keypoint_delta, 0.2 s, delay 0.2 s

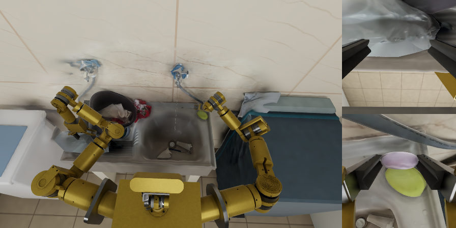R 263 1122 776, 9 84 54, 98 1 -19, 60. L -510 1059 489, -1 100 0, 100 1 -1, 91. Camera 1387, 2 84 54, 100 -2 0

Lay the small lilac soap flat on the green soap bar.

R506497469542501493461499508 L500500500500500500500500500
